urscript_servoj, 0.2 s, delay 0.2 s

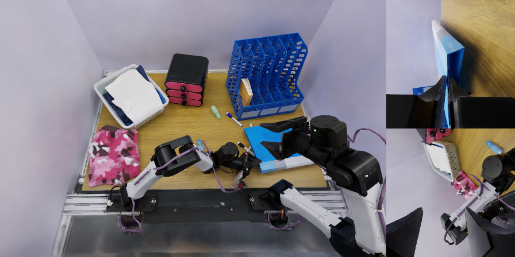R joints 29 42 81 -74 2 98, 138 -190 372, 72 38 -58, -56 -15 -81, 60. L joints -68 133 66 50 34 90, 159 -253 53, -21 -95 -25, -11 27 -96, 4. Camera -170 42 962, 49 0 -87, -1 -100 0
servoj([0.5120, 0.7247, 1.4165, -1.2991, 0.0271, 1.7132]) # right
rq_move(74) # right
servoj([-1.1885, 2.3161, 1.1528, 0.8713, 0.5868, 1.5645]) # left
rq_move(243) # left

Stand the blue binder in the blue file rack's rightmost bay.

servoj([0.5120, 0.7247, 1.4165, -1.2959, 0.0271, 1.7132]) # right
rq_move(73) # right
servoj([-1.1170, 2.2743, 1.1456, 1.1625, 0.6773, 1.0663]) # left
rq_move(255) # left
